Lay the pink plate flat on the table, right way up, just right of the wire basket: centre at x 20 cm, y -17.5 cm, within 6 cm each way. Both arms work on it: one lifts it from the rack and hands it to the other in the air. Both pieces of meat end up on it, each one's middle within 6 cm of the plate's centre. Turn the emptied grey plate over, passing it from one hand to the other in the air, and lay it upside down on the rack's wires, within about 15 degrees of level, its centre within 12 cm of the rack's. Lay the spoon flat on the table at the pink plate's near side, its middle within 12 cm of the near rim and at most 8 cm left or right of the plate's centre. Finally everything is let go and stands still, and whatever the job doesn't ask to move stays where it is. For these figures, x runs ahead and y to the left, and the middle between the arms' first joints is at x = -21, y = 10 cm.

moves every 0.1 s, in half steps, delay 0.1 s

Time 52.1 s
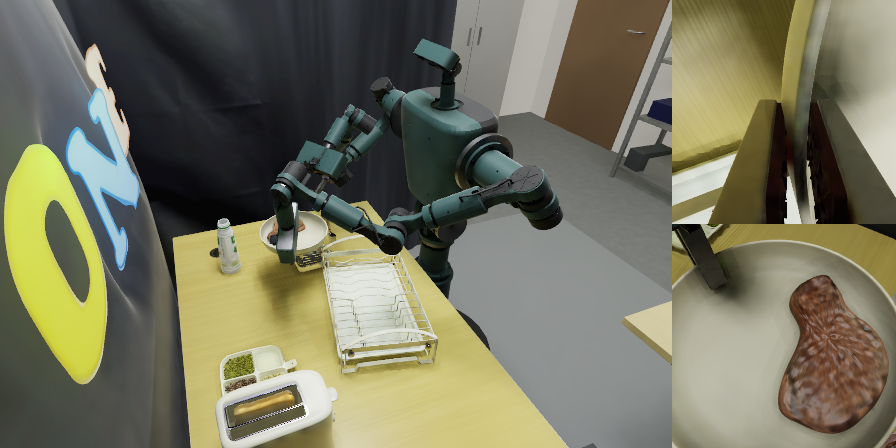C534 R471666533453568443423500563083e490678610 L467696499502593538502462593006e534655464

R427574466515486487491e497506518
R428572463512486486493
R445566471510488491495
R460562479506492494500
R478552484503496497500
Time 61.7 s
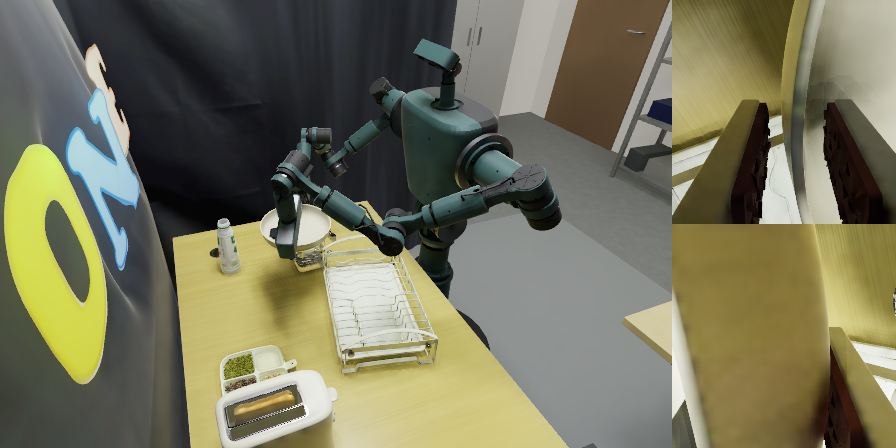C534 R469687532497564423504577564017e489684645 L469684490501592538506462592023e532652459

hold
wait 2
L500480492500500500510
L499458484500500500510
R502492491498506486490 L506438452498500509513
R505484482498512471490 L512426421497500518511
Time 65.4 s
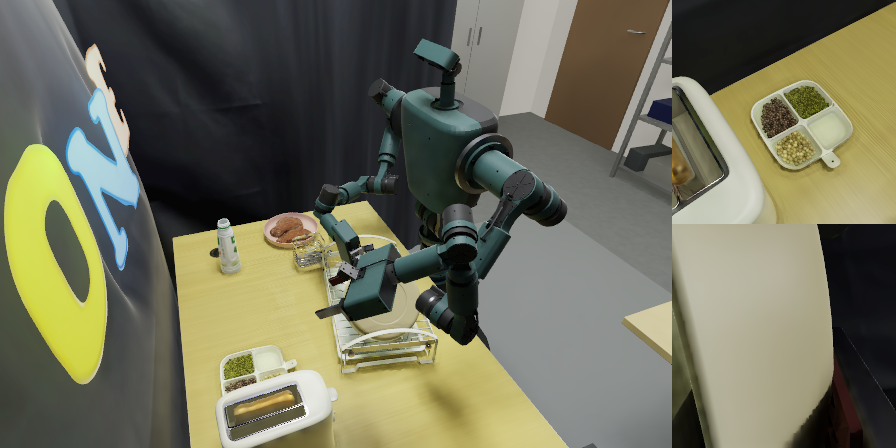C534 R523684462548510413480405478017e529685585 L493650406421557521525500597086e564677414

hold
R501502502501500502490
R499504504
R499506504502498506514
R500508506504498507511
R498510507504500507523
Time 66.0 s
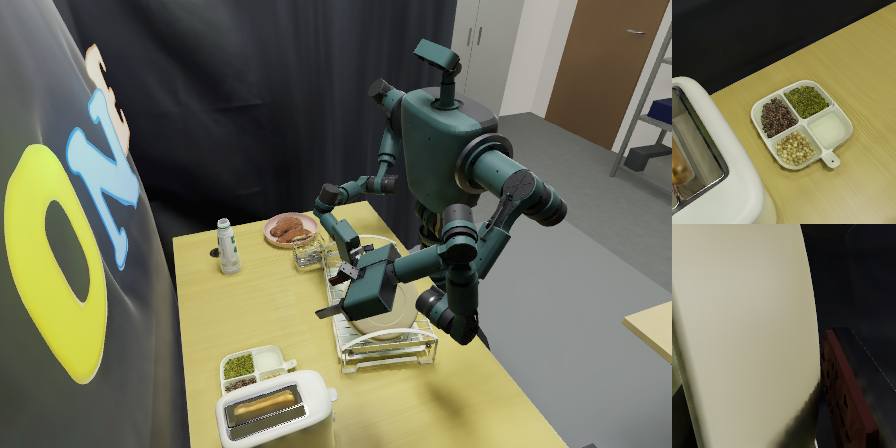C534 R522684463548512413483404477025e529685585 L493650406421557521525500597086e564677414

R498512507504500507516
R501518510507498510523
R500524515508498514518
R500540521511496522520
R501554525514492527514
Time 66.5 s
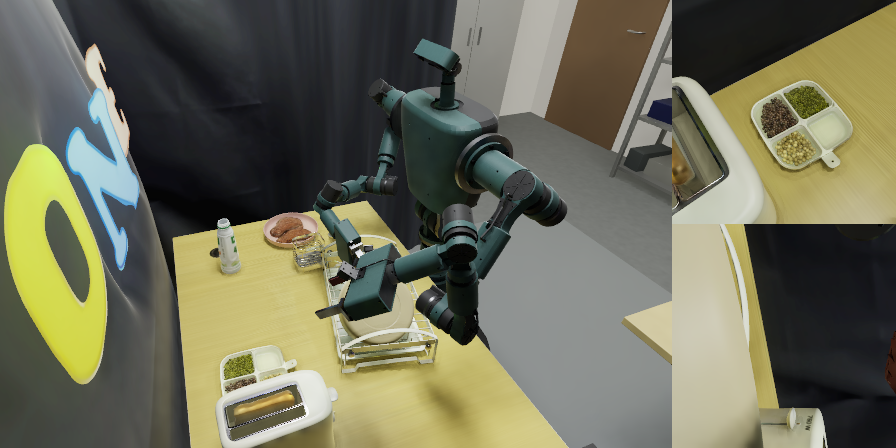C534 R522689465548522415494404471067e528686587 L493650406421557521525500597086e564677414

R503558522514490525512
R504560520511490522509
R505560515508490519500
R504558513507490517500
R503550511506492513500
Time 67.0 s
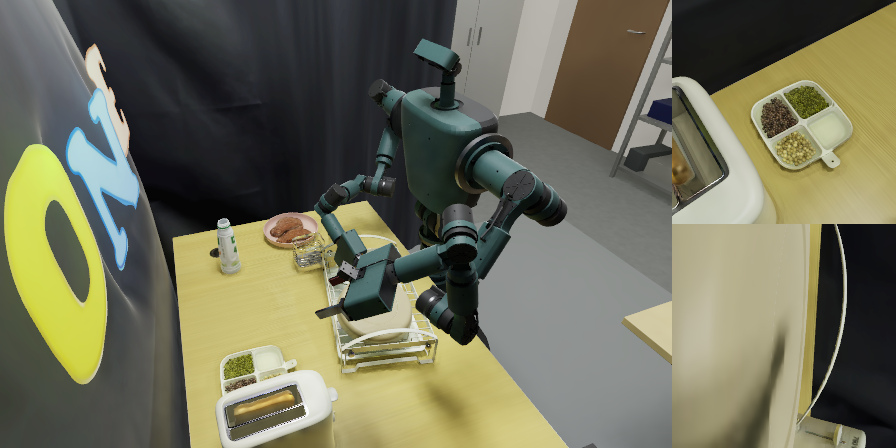C534 R523705471548540422516409463085e526687589 L493650406421557521525500597086e564677414

R505544509503494510500
R504538505502496506500
R501532504501496502500
R501518502
R500504500
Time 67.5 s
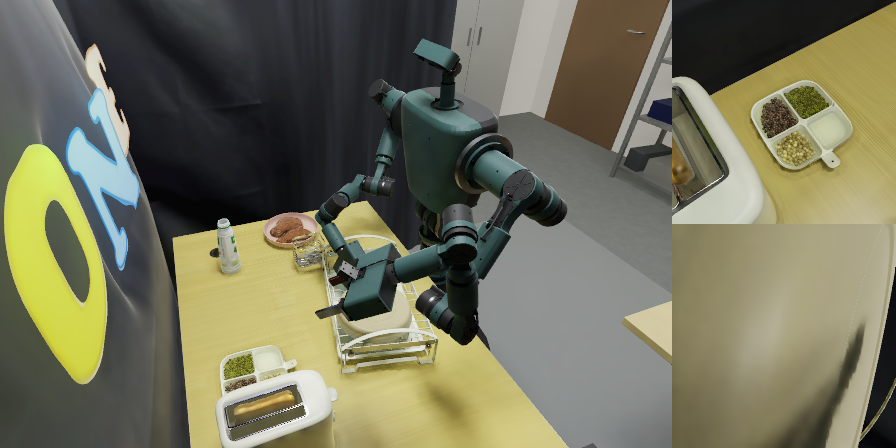C534 R524715473550545426524411462085e525687589 L493650406421557521525500597086e564677414

hold
hold
R494496508
R490490516
R483484526503500503500
R477478536506500505500
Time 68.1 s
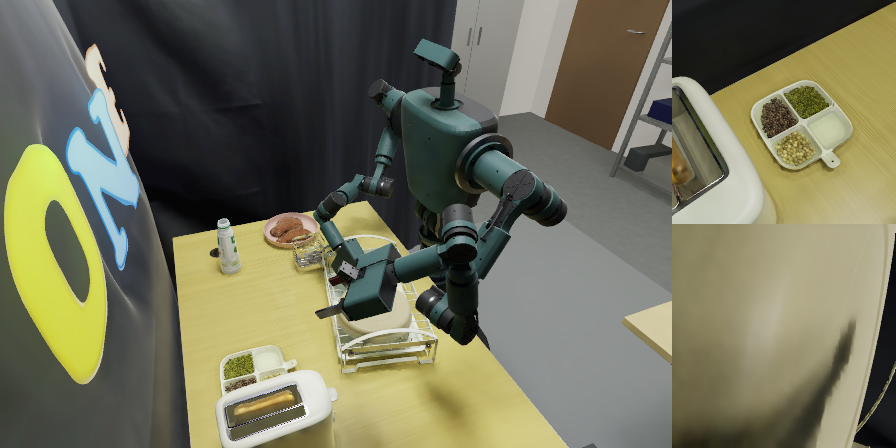C534 R522713475549546426525411462085e524687590 L493650406421557521525500597086e564677414

R474468537519500513500
R476464537532500522500
R484440524517498516500
R489422512
R492418509
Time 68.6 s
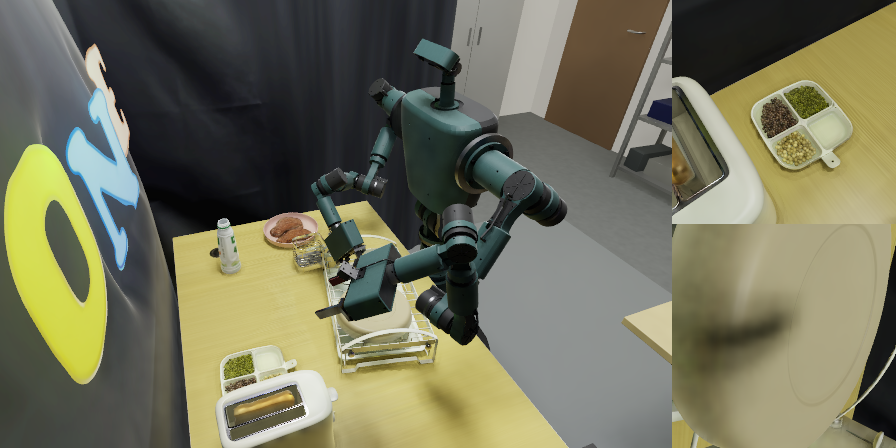C534 R517702483544562435534421448085e518685590 L493650406421557521525500597086e564677414

R493418511
R495454506
R498490501
hold
hold
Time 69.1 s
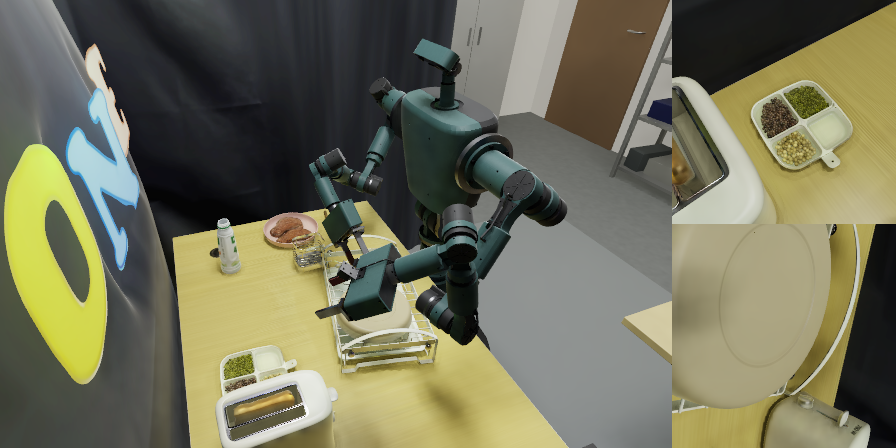C534 R516689484544561434534421449085e514681588 L493650406421557521525500597086e564677414

hold
hold
hold
hold
hold
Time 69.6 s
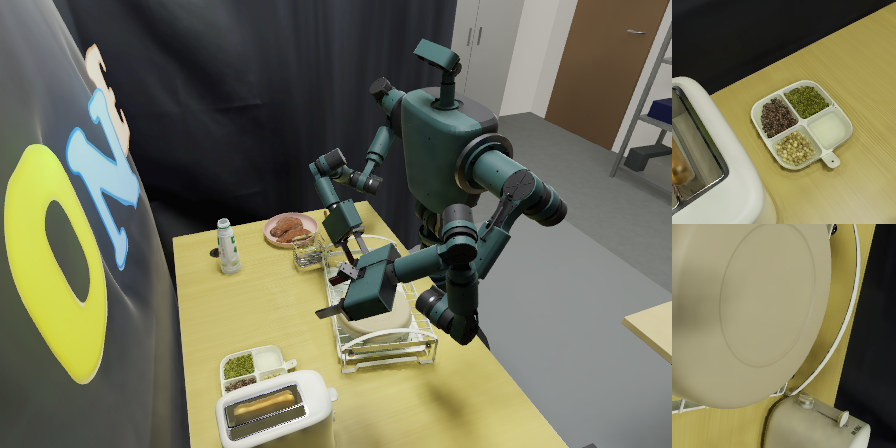C534 R516689485544561434534421449085e514681588 L493650406421557521525500597086e564677414

hold
hold
hold
hold
hold
